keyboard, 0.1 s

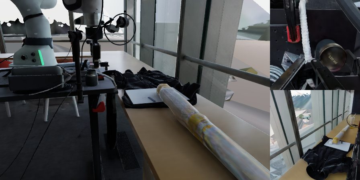R -180 157 818, -1 100 0, 30 0 -95, 47. Camera 357, 0 32 95, 100 -1 0

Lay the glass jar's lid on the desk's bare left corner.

> d4 r5 w20 q7 x40
